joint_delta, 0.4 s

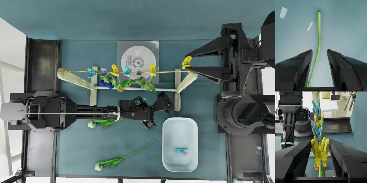R joints -39 -26 -5 45 58 -40, 117 -127 551, 2 96 -27, 100 -3 0, 21. L joints -1 31 -12 0 71 -30, -3 -16 71, 0 3 -100, -87 -49 -1, 19. Camera 7 -20 975, 10 4 -99, 1 -100 -3

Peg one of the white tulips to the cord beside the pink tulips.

R500500500500500500497 L447397737705191304501
